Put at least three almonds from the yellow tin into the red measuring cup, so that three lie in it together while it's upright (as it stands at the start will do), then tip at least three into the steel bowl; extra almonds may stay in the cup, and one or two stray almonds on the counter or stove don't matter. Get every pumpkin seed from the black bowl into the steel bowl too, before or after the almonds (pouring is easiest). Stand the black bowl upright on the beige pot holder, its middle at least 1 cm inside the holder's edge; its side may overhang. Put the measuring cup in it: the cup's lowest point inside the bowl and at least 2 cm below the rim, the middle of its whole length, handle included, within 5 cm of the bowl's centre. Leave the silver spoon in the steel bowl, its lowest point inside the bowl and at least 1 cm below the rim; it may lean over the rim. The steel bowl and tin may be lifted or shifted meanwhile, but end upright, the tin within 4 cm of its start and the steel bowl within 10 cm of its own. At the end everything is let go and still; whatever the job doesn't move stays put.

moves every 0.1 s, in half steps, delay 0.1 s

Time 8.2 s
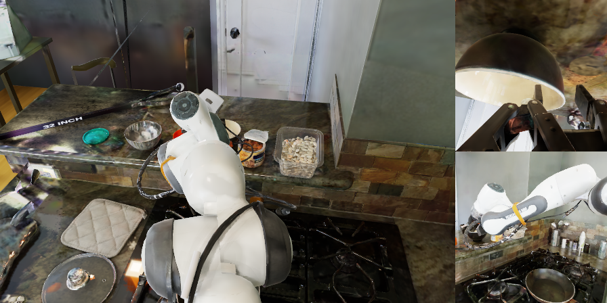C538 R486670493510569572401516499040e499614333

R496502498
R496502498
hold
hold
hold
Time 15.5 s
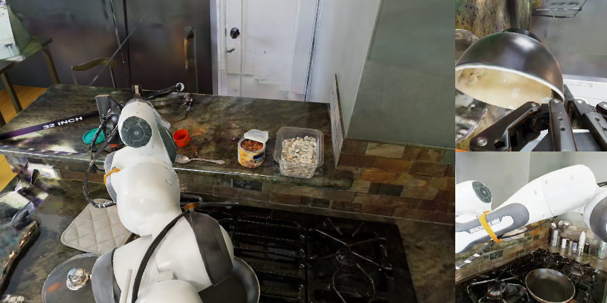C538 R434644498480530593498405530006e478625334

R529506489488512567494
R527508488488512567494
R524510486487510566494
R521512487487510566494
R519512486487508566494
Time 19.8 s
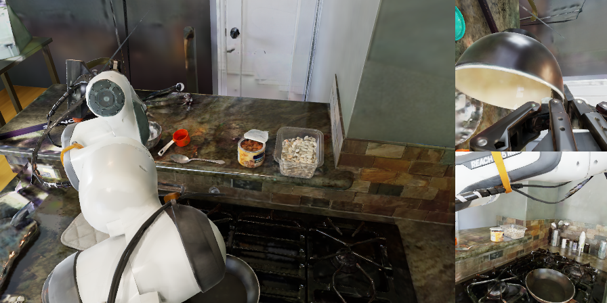C538 R424620481477536590510409539006e475604318

R406518405499476424494
R414530411499474427494
R424536419498474428494
R437560436498472428494
R447582448499470427494
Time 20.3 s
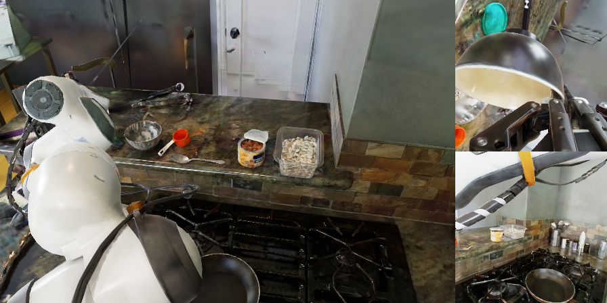C538 R405624464483548586460417538006e468598307

R455606461499468427494
R457624470498466426494
R459634475498462426494
R457640479498460426494
R457642479498458426494
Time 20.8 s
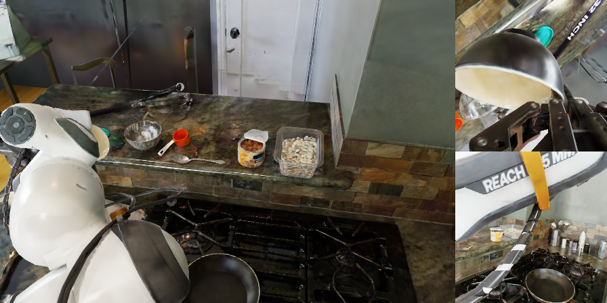C538 R398645455489558581422445529006e465599305

R459642480497458427494
R461642479494456428494
R466642479494454428494
R470642479494454433494
R474644481495454435494
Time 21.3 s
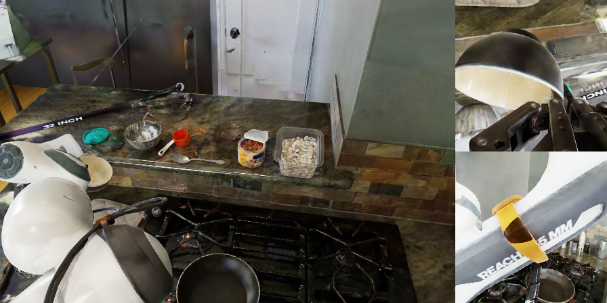C538 R392672448496566575402484508006e460605307

R478634486495462447494
R481624489498468458494
R485606498500476470494
R486590504503482479494
R484572507503486486494
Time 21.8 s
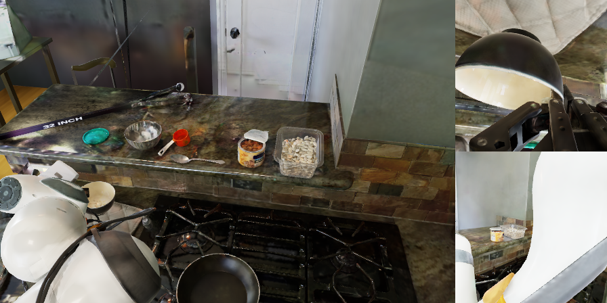C538 R390697443501571570401511491006e455612310

R483558511505488491494
R481544514506490494494
R481534517507490495494
R483522518507492495494
R482512520509492496494
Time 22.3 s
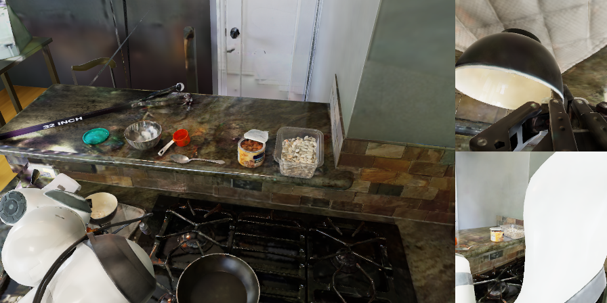C538 R391706442502573569402514488006e453615312

R482506520508492498494
R481504522508492498494
R482504520508494498494
R482504520508494498494
R486506517508494498494
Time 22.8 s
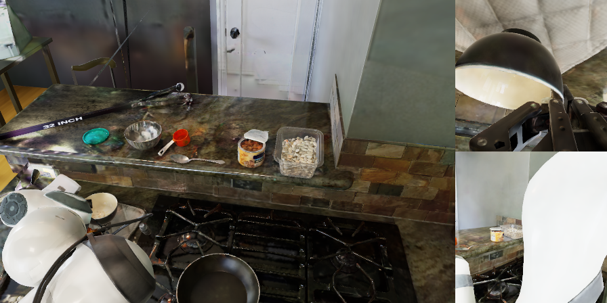C538 R390707442502572569402515487006e453616312

R491506513
R495504509
R497500505
R499496502
R501496498
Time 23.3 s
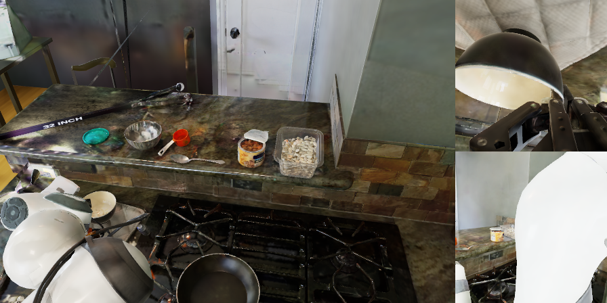C538 R388708444500570572403516485006e452619313

R502496496
R504498497
R502500496
R502500496
R502500496
R502500496
R502500496
R503502495
R503506495
R503514495
R503522495
R502522496
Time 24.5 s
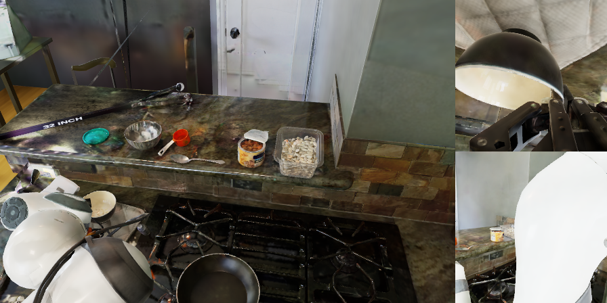C538 R388708445500569572402516485006e451619313

R499522497
R498516499
R498512499
R498508499500500500524
R498506499500500500524
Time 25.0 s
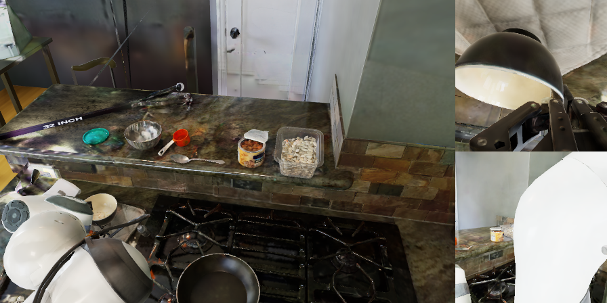C538 R389710444501570572402516485006e451620313

R498504499500500500523
R498504499500500500514
R497496494500500500505
R497488489
R498472478
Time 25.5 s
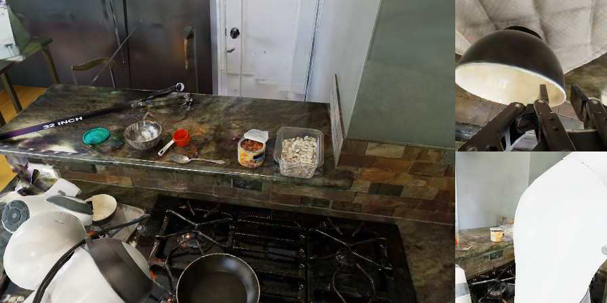C538 R389710444501570572402516485030e451620313

R500456468
R506452464
R514458462
R538460473494504499500
R560462483493506501500
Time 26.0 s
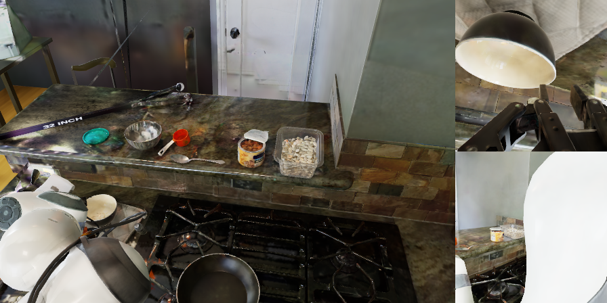C538 R387703442499568573402515484030e452615311

R595446498490508501500
R621432505488506500500
R639418508486506501500
R643412506483504502500
R644414500482504504500
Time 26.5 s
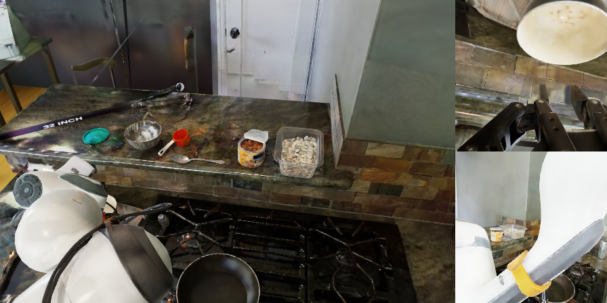C538 R401692446502569572401513490030e459607310

R642422496479504505500
R643436494479504505500
R644446495479502505500
R645454498480502503500
R646460501482502504500
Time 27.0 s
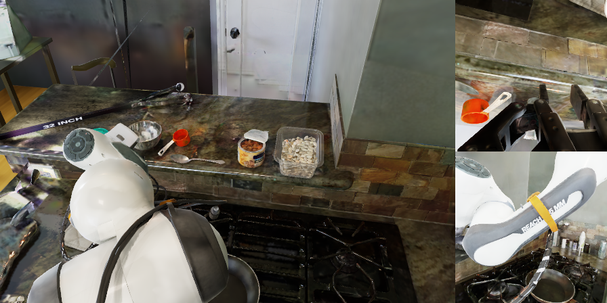C538 R430675453503573568401509495030e476596309

R644460504482502504500
R641462505482502504500
R640460507482502504500
R637458509484502505500
R634458514484502505500
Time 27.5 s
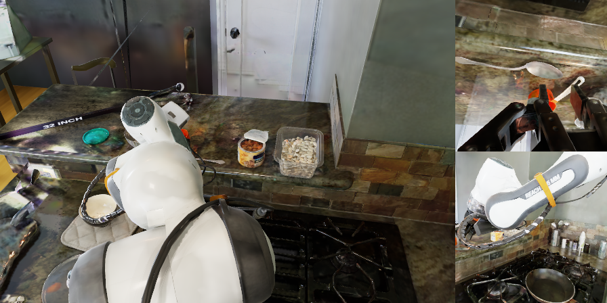C538 R461666459505578563400506500030e488591308

R632458518484500505500
R632468522484500507500
R630478526484500507500
R631492531485500506500
R630506538485500506500
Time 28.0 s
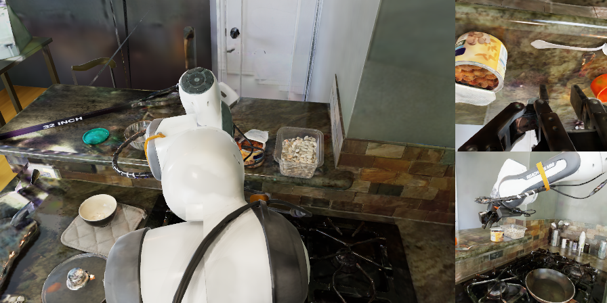C538 R495657463506582556400503506030e498591310

R620516543487500507500
R612520546489498508500
R578518541492496507500
R548514533492494507500
R512510525494494506500
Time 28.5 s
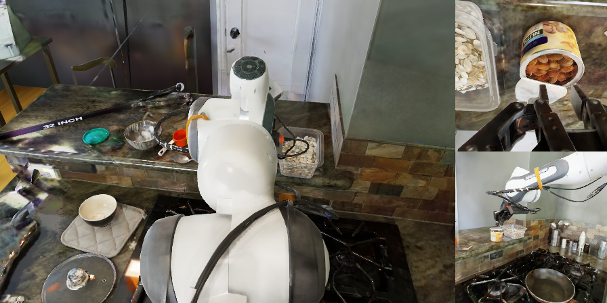C538 R521657468508585552401502511030e504595316

R490506518494492506500
R480506512497492505500
R479506509497492505500
R483506506497492505500
R485506506495492504500
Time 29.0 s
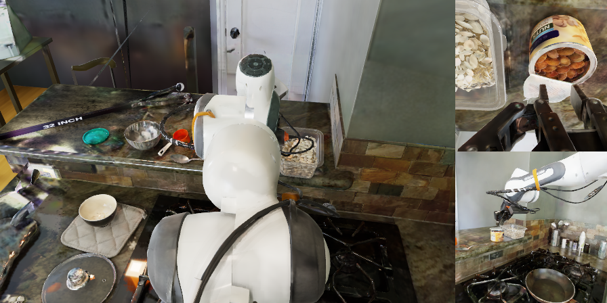C538 R523658470507586551401502511030e505597319

R490506506495494504500
R495504504
R498502504
hold
hold
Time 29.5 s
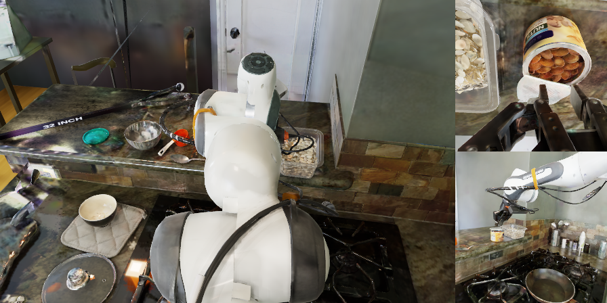C538 R522659471504587549400500508030e506598320

hold
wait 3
R497510501
R494520503496500500500
R492540507493500501500
R489552512491500500500
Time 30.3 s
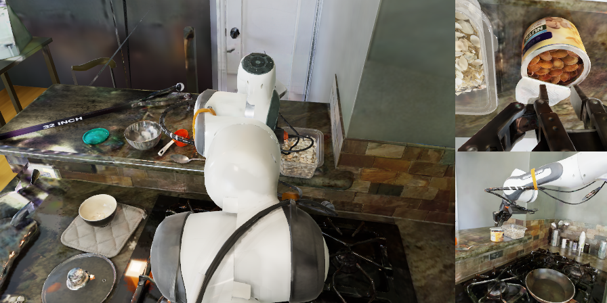C538 R521660471504588548400500508030e506599321

R493554512493500501500
R496550511
R500540509
R501532507
R501520507
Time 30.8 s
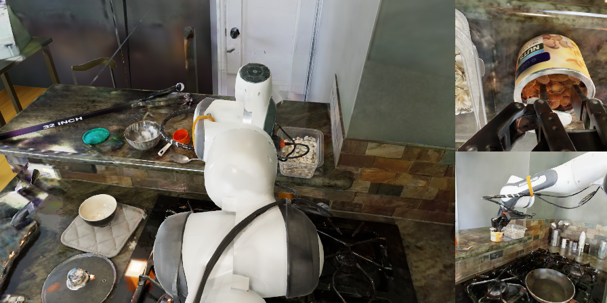C538 R520669471503590544400500507030e505603324

R501518507
R501518507
R501518507
R501518507
R501518507
R501518507503502499470
R500520504503502499470
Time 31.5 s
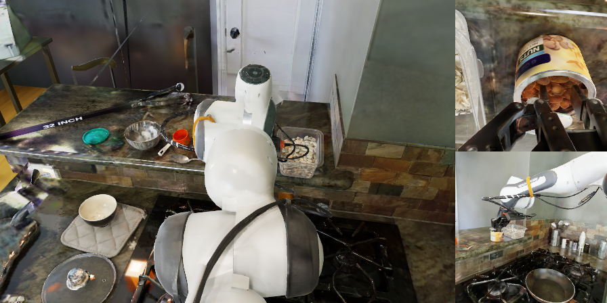C538 R520670472503590544400500507030e506603324

R500520500500502500472
R502520496498502499482
R504520493497502501488
R504520493497502501488
R504520493497502501488
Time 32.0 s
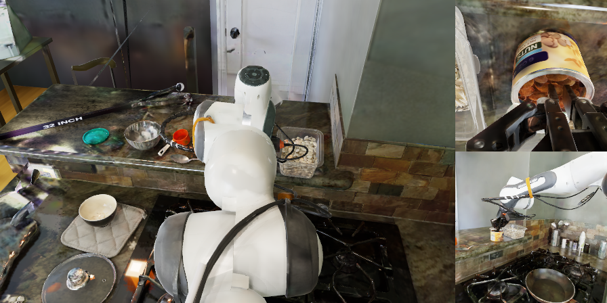C538 R519670473503589546400500507013e505603325

R504520493
R504520493
R504520493
R504520493
R504520493
R504520493
R502520492
R504520493
R504512493
R504506493
R505486491
R506468489
R500452488
R494438490
R468430500503500499490
R442428509505498498490
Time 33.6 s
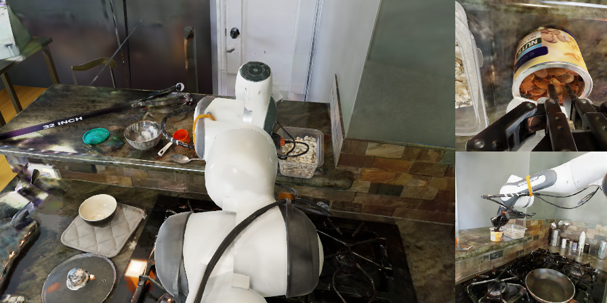C538 R519667473503589546400499507012e505603325

R407434519508498498490
R384442528510498499490
R372458537511500497490
R370472545514500496490
R373488553516500495490
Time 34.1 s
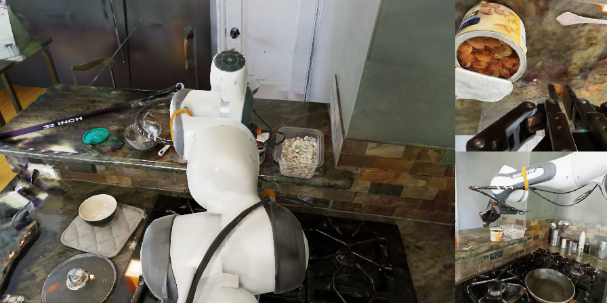C538 R503660477499587550400498503012e501603325

R373496560519500495490
R379506561519502495490
R382512561519502495490
R401512555518502496490
R420510550516502495490
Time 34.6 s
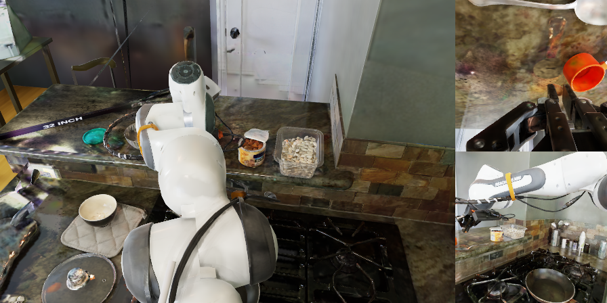C538 R474665486498582557400498499012e492612331

R443504542515504494490
R457496536515504494490
R468488528514504496490
R476482523512504495490
R486476517509504496490
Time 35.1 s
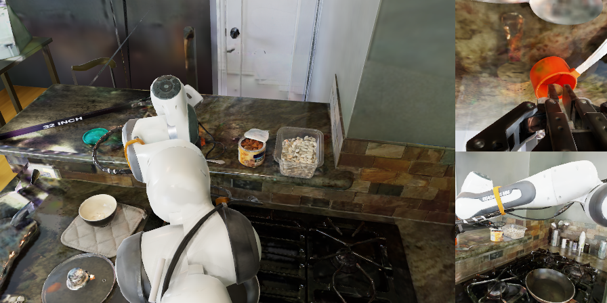C538 R464671490497579561400498498012e488620335

R494472515507504495490
R498468512507506495490
R500468509507506495490
R500470509507506495490
R499470506507504495490
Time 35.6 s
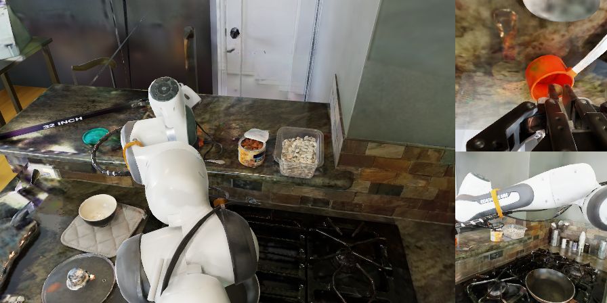C538 R462671492497578562400498498012e487622335

R497474505505504496490
R498484504
R500492500
hold
R504504497
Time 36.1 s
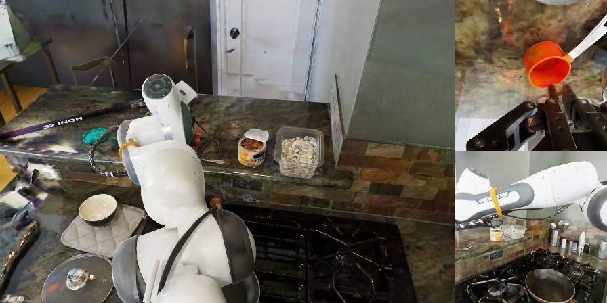C538 R461668493500576565400500499012e486622335

R504504497
R501504498
hold
hold
hold
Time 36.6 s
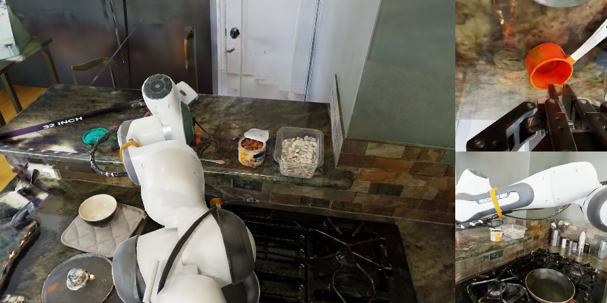C538 R462668493500577564400501500012e486622335

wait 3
R500504500
R499508502
R500516504
R501520507
R501520507
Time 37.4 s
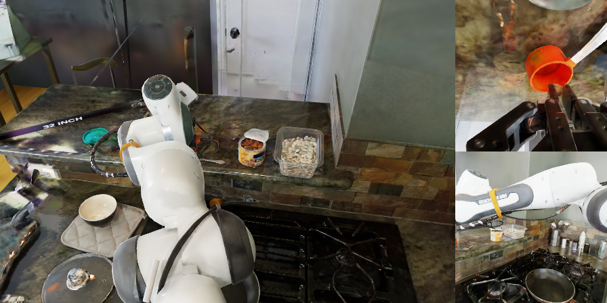C538 R462669493501577564400501500012e486622335

R501516507
R502508508
R503502506
R503498506504500502514
R502496505504500502514
